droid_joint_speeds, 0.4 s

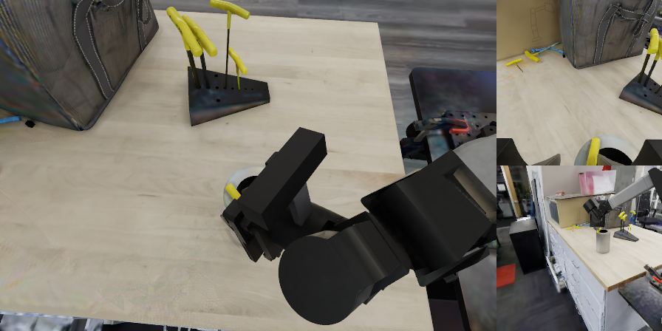R joints 30 119 88 -11 55 39, 503 144 188, 77 -51 -38, -56 -83 -3, 43. Camera 483 277 574, 3 -46 -89, -100 -7 1

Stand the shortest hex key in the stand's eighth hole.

[0.00, 0.03, -0.02, 0.03, -0.01, 0.00, 0.41]
